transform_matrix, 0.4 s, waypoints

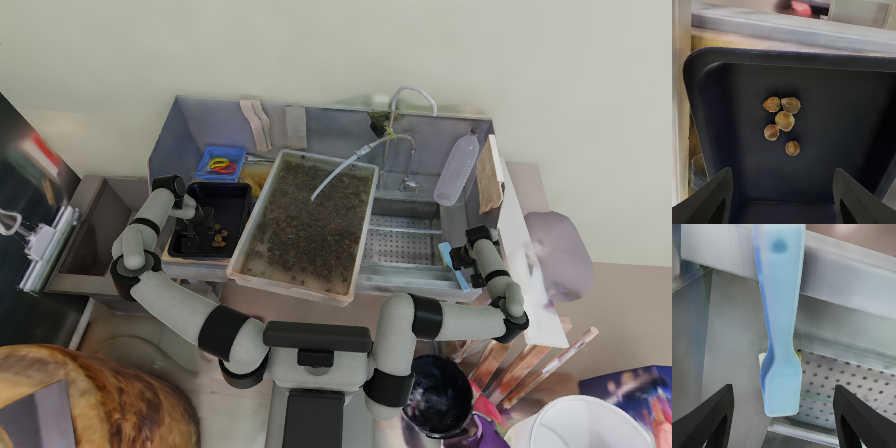R 384 -459 135, 7 -7 -99, -21 97 -9, 53. L 402 390 260, 6 0 -100, -10 100 -1, 54. Camera -152 -21 1277, 51 0 -86, 4 -100 3
right matrix: -0.975 -0.212 0.071 0.384 -0.217 0.973 -0.074 -0.459 -0.053 -0.087 -0.995 0.135; gripper: 0.053
left matrix: -0.994 -0.095 0.056 0.402 -0.095 0.995 0.000 0.390 -0.055 -0.005 -0.998 0.260; gripper: 0.054

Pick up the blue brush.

right matrix: -0.974 -0.215 0.074 0.391 -0.220 0.973 -0.076 -0.464 -0.055 -0.090 -0.994 0.107; gripper: 0.045
left matrix: -0.994 -0.092 0.064 0.402 -0.093 0.996 -0.002 0.390 -0.063 -0.008 -0.998 0.261; gripper: 0.055
